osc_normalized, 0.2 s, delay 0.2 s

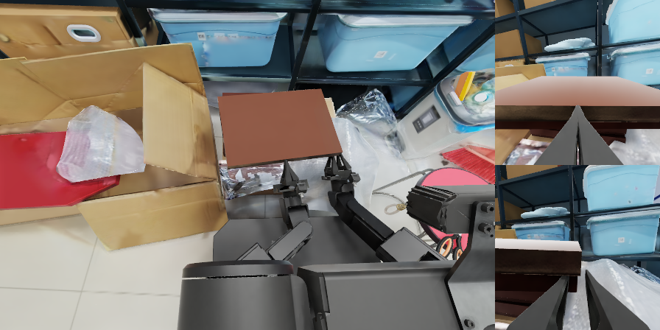R 395 -141 393, 93 13 35, 16 -99 -6, 25. L 337 51 443, 96 14 23, 16 -99 -7, 0. Camera 69 194 1091, 38 -2 -93, -2 -100 2

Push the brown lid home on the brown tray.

[0.000, -0.001, 0.003, 0.000, 0.000, 0.000, 0.48, 0.029, 0.001, 0.002, 0.000, 0.000, 0.000, 1.00]
